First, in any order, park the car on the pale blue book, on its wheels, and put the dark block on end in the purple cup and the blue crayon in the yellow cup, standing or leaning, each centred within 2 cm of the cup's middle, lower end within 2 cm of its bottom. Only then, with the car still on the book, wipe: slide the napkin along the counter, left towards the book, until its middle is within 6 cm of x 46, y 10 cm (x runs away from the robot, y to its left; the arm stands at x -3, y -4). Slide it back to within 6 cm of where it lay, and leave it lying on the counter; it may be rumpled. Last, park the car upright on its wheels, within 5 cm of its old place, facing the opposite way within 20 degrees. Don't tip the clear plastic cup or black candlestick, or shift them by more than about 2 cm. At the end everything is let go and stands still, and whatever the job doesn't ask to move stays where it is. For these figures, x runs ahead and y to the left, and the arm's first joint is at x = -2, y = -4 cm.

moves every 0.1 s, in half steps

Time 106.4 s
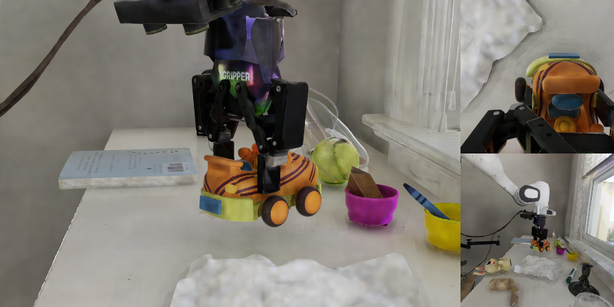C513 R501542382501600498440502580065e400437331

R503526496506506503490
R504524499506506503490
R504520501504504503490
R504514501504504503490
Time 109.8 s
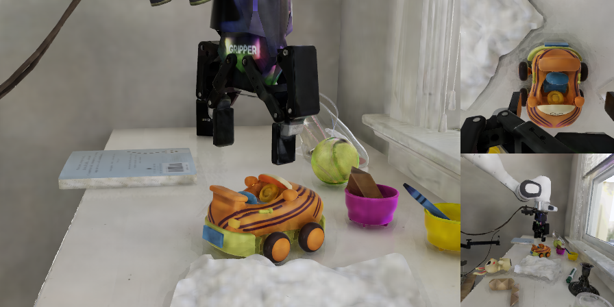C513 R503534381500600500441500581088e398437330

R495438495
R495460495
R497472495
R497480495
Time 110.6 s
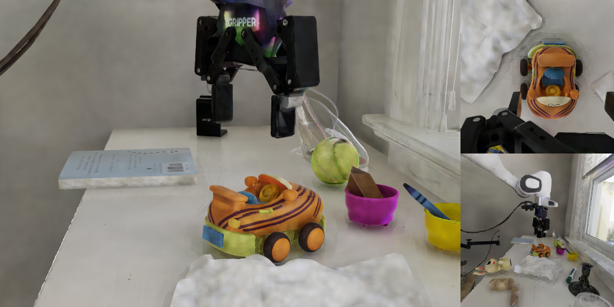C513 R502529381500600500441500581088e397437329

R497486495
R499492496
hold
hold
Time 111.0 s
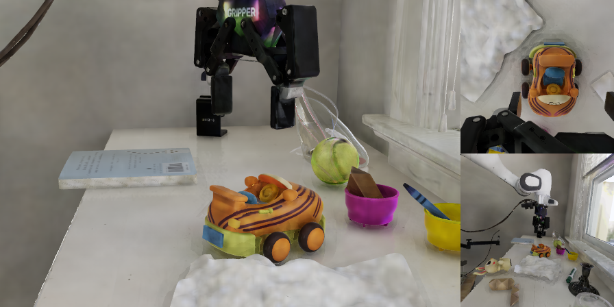C513 R502527381500600500442500581088e396437329

hold
hold
hold
hold
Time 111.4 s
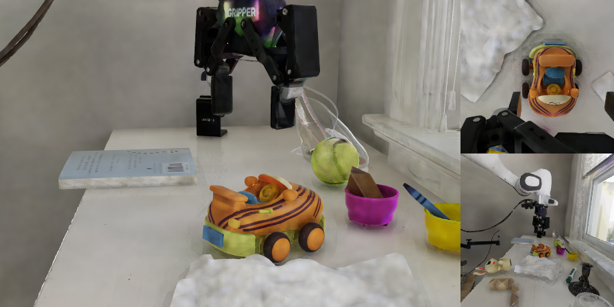C513 R502527381500600500442500581088e396437329

hold
hold
hold
hold
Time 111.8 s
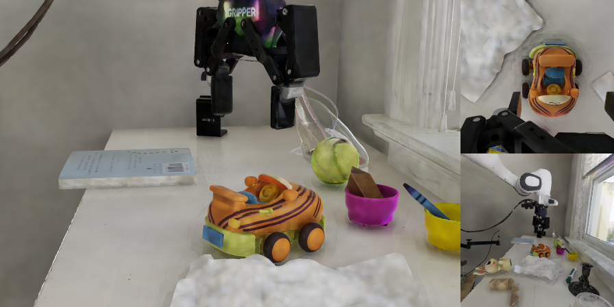C513 R502527381500600500442500581088e396437329

hold
hold
hold
hold
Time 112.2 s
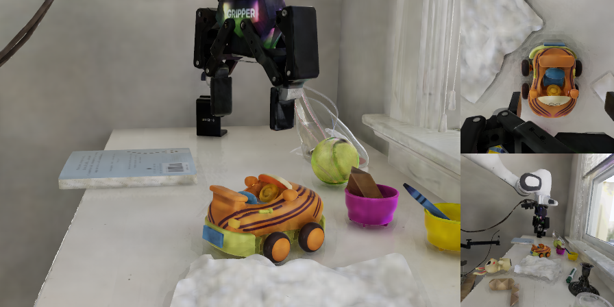C513 R502527381500600500442500581088e396437329

done
